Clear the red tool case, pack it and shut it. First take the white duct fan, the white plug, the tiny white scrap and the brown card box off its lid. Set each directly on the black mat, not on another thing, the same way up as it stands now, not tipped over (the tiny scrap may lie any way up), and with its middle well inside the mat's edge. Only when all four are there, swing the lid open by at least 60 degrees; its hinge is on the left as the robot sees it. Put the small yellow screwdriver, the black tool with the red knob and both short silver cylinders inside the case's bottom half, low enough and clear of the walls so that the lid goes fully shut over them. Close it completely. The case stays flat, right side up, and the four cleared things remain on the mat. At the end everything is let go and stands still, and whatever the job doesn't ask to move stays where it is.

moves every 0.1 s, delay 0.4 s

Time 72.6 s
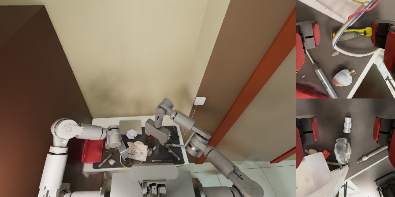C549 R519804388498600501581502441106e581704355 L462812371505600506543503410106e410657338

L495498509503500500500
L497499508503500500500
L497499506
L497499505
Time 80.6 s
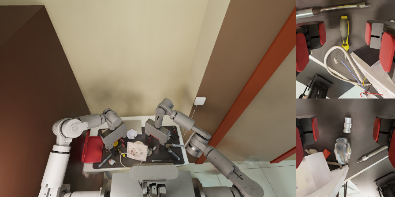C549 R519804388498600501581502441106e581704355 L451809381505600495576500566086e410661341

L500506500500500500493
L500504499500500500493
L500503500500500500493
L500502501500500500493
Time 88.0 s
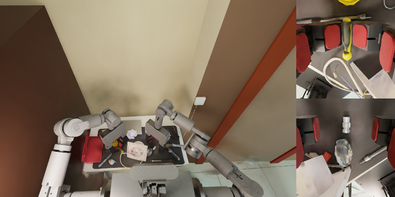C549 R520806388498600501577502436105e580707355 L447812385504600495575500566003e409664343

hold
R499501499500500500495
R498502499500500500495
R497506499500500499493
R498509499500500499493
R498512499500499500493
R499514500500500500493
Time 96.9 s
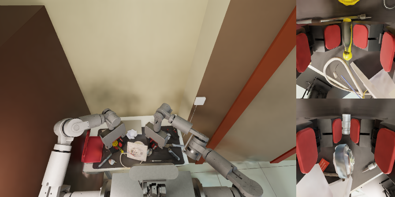C549 R519816388499600500577501436027e579710354 L447812385504600495575500566002e409664343

R500500500500500500514
hold
hold
R500500500500500500509
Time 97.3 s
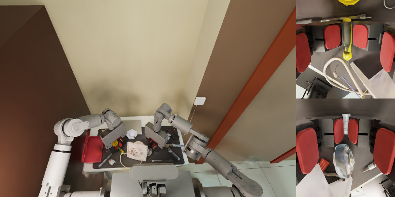C549 R519816388499600500577501436028e579710354 L447812385504600495575500566002e409664343

R500500499500500500517
hold
hold
R500500500500500500517
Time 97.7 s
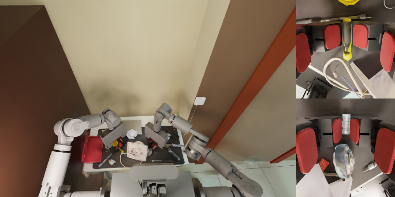C549 R519816388499600500577501436032e579710354 L447812385504600495575500566002e409664343

hold
hold
R500500500500500500509
R500500500500500500517
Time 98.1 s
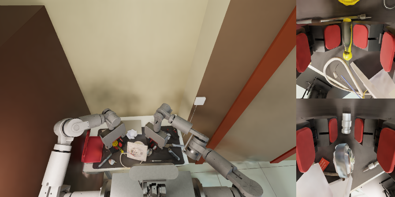C549 R518816388499600500577501436040e579711354 L447812385504600495575500566002e409664343

R500500500
R500498501500500500506
R500498500500500500522
Re501505500
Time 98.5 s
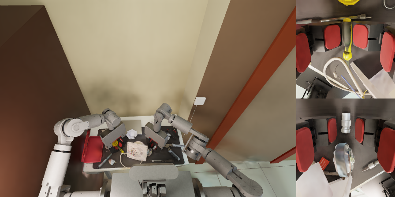C549 R518815388499600500577501436038e579710354 L447812385504600495575500566002e409664343

Re501505500
R499501500500500500517
hold
Re502505500
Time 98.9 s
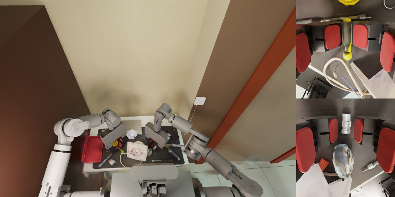C549 R519815388499600500577501436027e579710354 L447812385504600495575500566002e409664343

R500500500500500500513e502505500
R500500500500500500510e502505500
hold
R500500500500500500508
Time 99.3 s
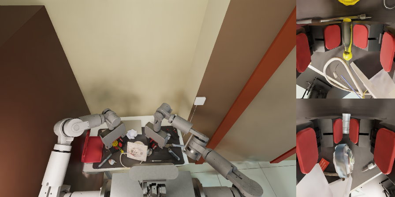C549 R519815388499600500577501436027e579710354 L447812385504600495575500566002e409664343

R500500500500500500521
hold
hold
R500500500500500500526
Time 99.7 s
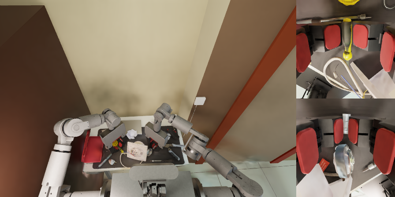C549 R519815388499600501577501436029e579710354 L447812385504600495575500566002e409664343

hold
R500500500500500500505
R500500500500500500526
hold
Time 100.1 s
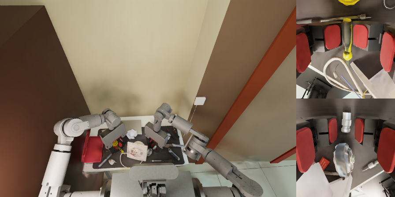C549 R519815388499600500577501436038e579710354 L447812385504600495575500566002e409664343

R500500500500500500505
R500500500500500500526
hold
hold
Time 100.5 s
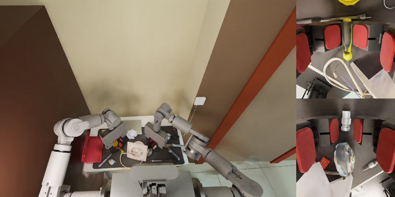C549 R518815388499600500577501436024e579710354 L447812385504600495575500566002e409664343

R500500500500500500526
hold
hold
R500499500500500500524
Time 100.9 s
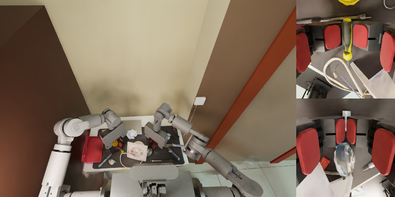C549 R518815388499600500577501436027e579710354 L447812385504600495575500566002e409664343

hold
R500500500500500500505
R500500500500500500526
hold
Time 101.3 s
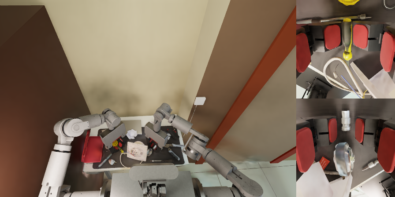C549 R518815388499600500577501436038e579710354 L447812385504600495575500566002e409664343

R500500500500500500511
R500500500500500500511
hold
R500500501500500500510
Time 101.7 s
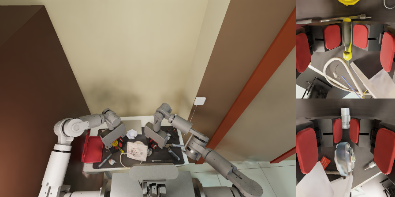C549 R518815388498600500577502436028e579710354 L447812385504600495575500566002e409664343

R500500500500500500508
Re502505500
R500500500500500500507e502505500
R500500501500500500517
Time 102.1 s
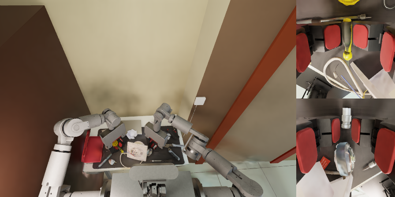C549 R518815388499600500577501436036e579710354 L447812385504600495575500566002e409664343

hold
R500500500501500500510e502505500
R501500499500500500510e502506500
hold
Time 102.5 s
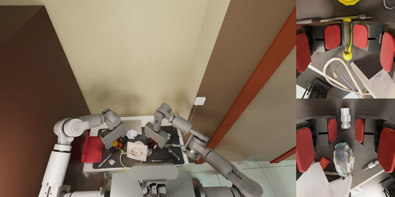C549 R519815388499600500577501436035e579710354 L447812385504600495575500566002e409664343

R500500501500500500509
R499500500500500500517
R497499500
R499498500500500500510
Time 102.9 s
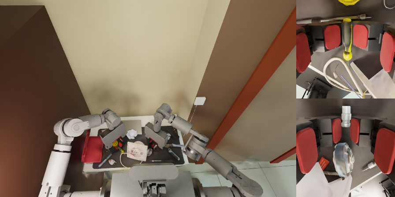C549 R519816387499600500577501436024e579711354 L447812385504600495575500566002e409664343

R500498500500500500517e502506500
Re502508500
Re502508500
R500500499500500500522e502509500
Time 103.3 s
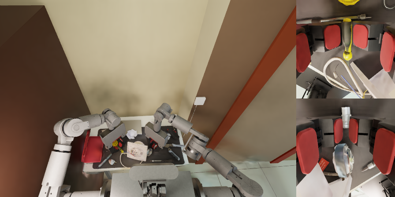C549 R519815388499600500577501436032e579710354 L447812385504600495575500566002e409664343

Re502508500
R500500500500500500507e502507500
R500500500500500500519e502507500
Re502507500
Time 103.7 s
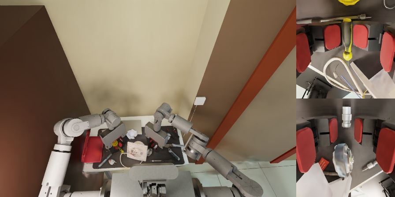C549 R519815388499600500577501436037e579709354 L447812385504600495575500566002e409664343

R501502500501500500493
R501503500501500500495
R501502500500500500493
R501501500500500500495
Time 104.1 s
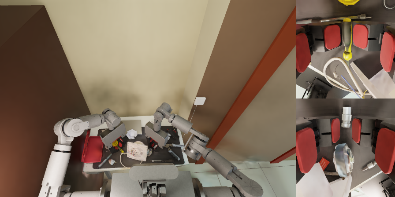C549 R519814388499600500577501436026e579710354 L447812385504600495575500566002e409664343

R501501500500500500495
R500501501
R500502500
R500502500
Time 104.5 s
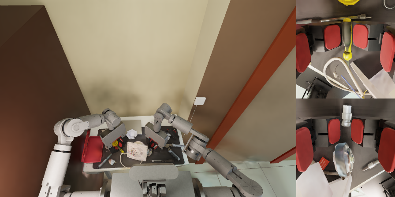C549 R519815388499600501577502436009e580711354 L447812385504600495575500566002e409664343

R500503500
R500503501
R499502501
R500501501
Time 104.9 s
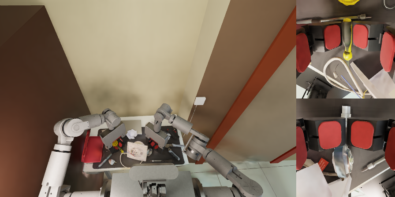C549 R519816387499600501577501436000e580711354 L447812385504600495575500566002e409664343

R500501500
hold
hold
hold
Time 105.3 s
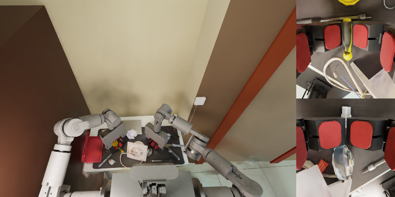C549 R519817388499600501577501436001e580711354 L447812385504600495575500566002e410663342

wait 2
R501490501500500500540 L498497502506499505500
R502480501500500500540 L495494504512498510500
R503473503500500500540 L494487508519500515500
R505471505500500500540 L493481511523502518500
R508472511501489501540 L495474514524506518500e535487476
R511474515501479502529 L496469516523509518500e510506499
R512481518501469500514 L500465523513516513500
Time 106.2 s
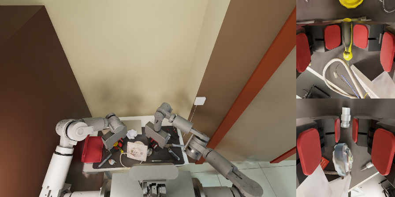C549 R519812388499600501577501436053e580709355 L446810385494600507574500568002e418657338

R510488519502461499500 L502465526503522509500
R506494516503456499500 L486469524486532511500
R505498513504455500500 L471472523473541515500e438513526
R504503510503455500500 L457482520467549517500e438525531
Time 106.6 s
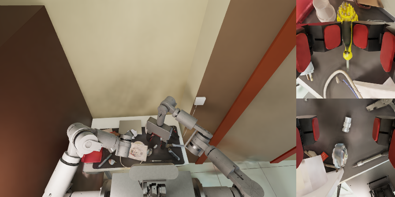C549 R523801393498600502589503455106e583703356 L444800390471589537580501560002e431652330

R504505508503456500500 L445489518463556518500e453532529
R502508505502458500500 L439500511462561517500e460531524
R501511503501460499500 L435509504462566515500e467531521
R500511501501466499500 L440519496464566511500e469526516
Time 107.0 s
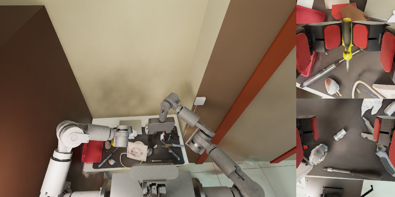C549 R526798400496600505598503518106e585699357 L439788399473590534596521520002e419651333

R500509500501471500500 L446525490467565509500e473522512
R499508499500479500500 L457531487474555505500e475518509
R500507500500486500500 L468533488481543502500e479514506
R500504500501494500500 L484526492490522500500
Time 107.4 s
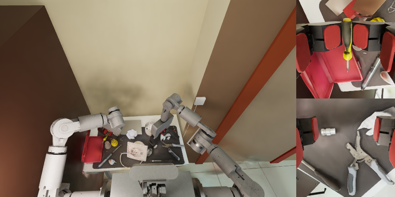C549 R527802402494600504570501571106e587701357 L423787403472595517583533456002e407659340

R499503500 L495517497496509499500
L498511499499503499500
L499507500e505495498
L499503500e507494498
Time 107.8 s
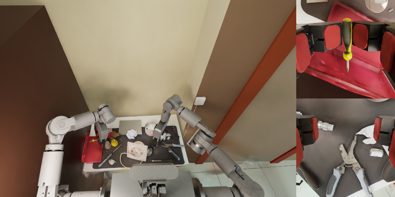C549 R526805402493600503548500588106e587702357 L408798399473596505537515408002e399665342

hold
hold
hold
hold
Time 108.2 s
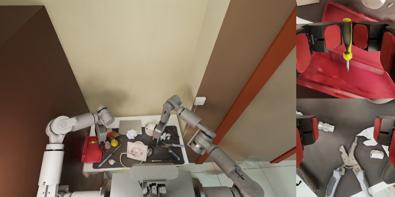C549 R526805401493600504547500588106e588703358 L407803397475597504532512406002e398667343

R502502496501506499500 L498505500
R505504492502513497500 L495511500
R507505490502515496500 L495513500
R506505491502515496500 L496515499e507501501
R502507493503509496500 L498512500e510499501
R499508496505502496500e490514496 L500509500
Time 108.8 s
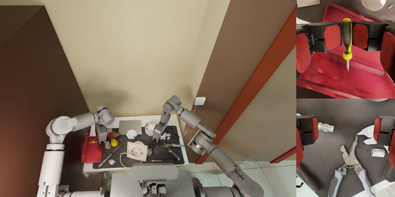C549 R526806401494600505553499585106e588705358 L407804398475597504532513406002e399666343

R498507498504500496500e491515496 L501506500
R500507499503500497500 L500503500
R500505500
R502503501 Le508495499
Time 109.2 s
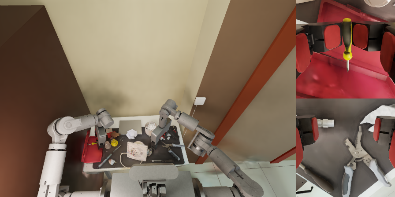C549 R529809398502599510566491574106e587708357 L405809397475597504532512406002e400667344

R502502504500496499500 Le510494498
R502501506501492499500
R501500507501488500500e506506500
R501500508500486500500
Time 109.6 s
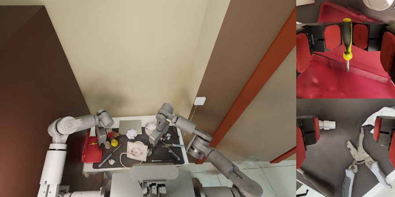C549 R528811397504599514566487574106e585712356 L405811398475597504532512406002e401667344

R502501509500486500500
R501500509500485500500
R500500508500486500500
R499500508500488500500 Le508496499
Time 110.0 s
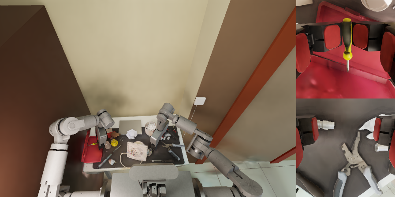C549 R528811399503599515555486582106e586713356 L406811397475597504532512406002e403667344

R500500505500492500500 Le508496499
R500500503500496500500
R499498498498499501500
R497495494496499502500
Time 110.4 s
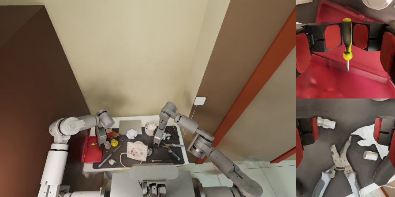C549 R529812403500599515537486592106e589713357 L405811397475597504532512406002e403666344

R494491491493499503500
R493488489490499503500
R494489491493500503500
R495492494496500502500
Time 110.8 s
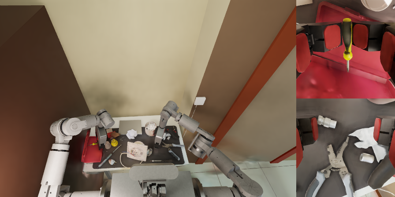C549 R529811403498599514532488594106e589712357 L406811397475597504532512406002e405665343

R498497497
hold
hold
hold
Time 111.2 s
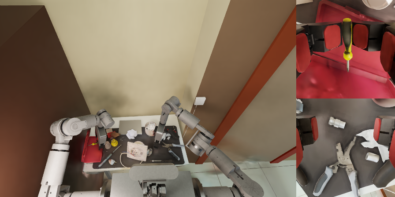C549 R526807400495600503531499595106e586706357 L405811397475597504532512406002e405665343

hold
L500498500500500500540
L500497500500500500540
L500493501500500500540
L500489500500500500540
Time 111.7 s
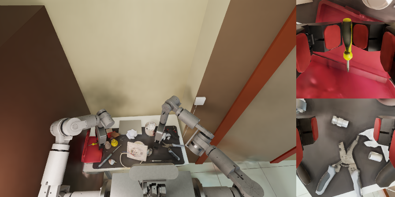C549 R527807399495600501532500595106e586705357 L405811397475597504532512406002e405665343

L501480500500500500540
L502473501500500500524
L506466503501498499508
L510461506503497498500
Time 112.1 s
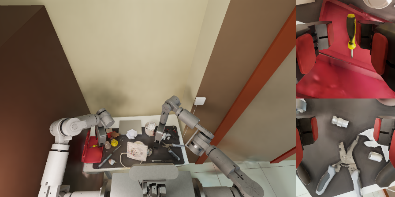C549 R527807399495600501532500595106e586705357 L406809398475597504532512406072e405664343

L521464510505491494500e502480487
L529469514506486489500e498483488
L543480517506482487500
L556487519505480486500
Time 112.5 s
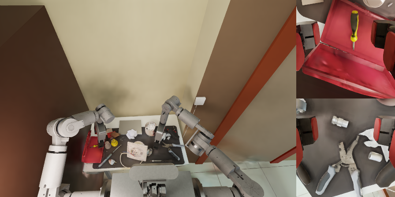C549 R527807399495600501532500595106e586705357 L408797399476597505533513407106e405658339

L560495516504482487500
L559501513503484489500
L544503509502489492500
L530503505502492495500
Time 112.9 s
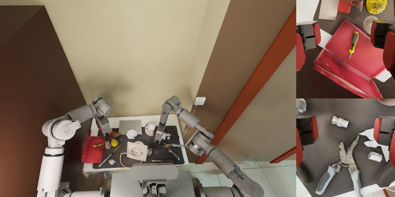C549 R527807399495600501532500595106e586705357 L422785406489599510555515418106e406653336

L516501502501496498500
L509500501
L503501500
hold
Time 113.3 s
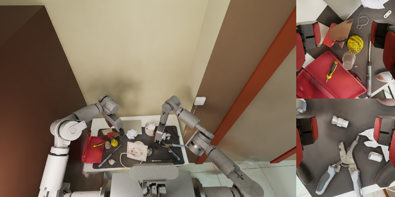C549 R527807399495600501532500595106e586705357 L443785412501599514572509431106e411655337

hold
hold
R496503499500500500495
R492506497500500500495
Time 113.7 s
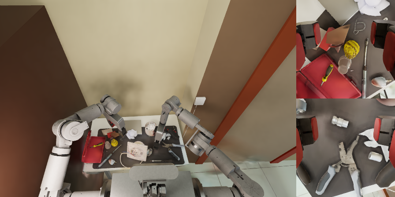C549 R527807399495600501532500595106e585705357 L446785412502599515574509433106e413656338

R492509495500501500493
R495511494500502500493
R497513494500503500493
R498513495500504500493
R500500500500500500493
R500500500500500500493
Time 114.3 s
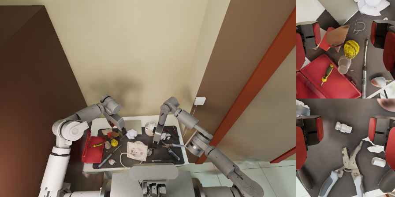C549 R523809398494600502532500595089e584706356 L446785412502599515574509433106e413656338

R499501501501502500493
R498503498500501500493
R501500500500500500493
R500500501500500500493
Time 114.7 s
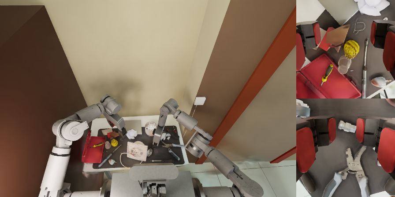C549 R523811397494600502534500594062e584708356 L446785412502599515574509433106e413656338

R500500500500500500495
R501500500500500500493
R500500500500500500496
R499500500500500500495
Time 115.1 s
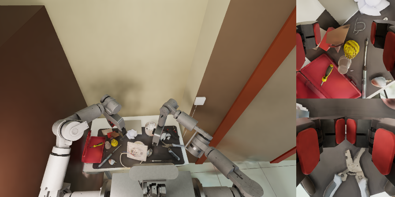C549 R523812397494600502535500594029e584709356 L446785412502599515574509433106e413656338

R500500500500500500496
hold
hold
hold
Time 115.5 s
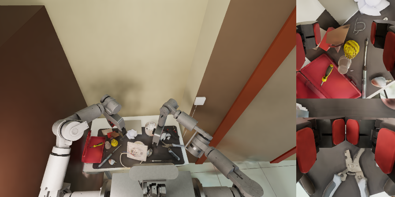C549 R523812397494600502535500594003e584709356 L446785412502599515574509433106e413656338

hold
R500496501500500500540 L502500500500500500495
R501491502500500500540 L505500500500500500495
R502490503500500500540 L505500500500500500493
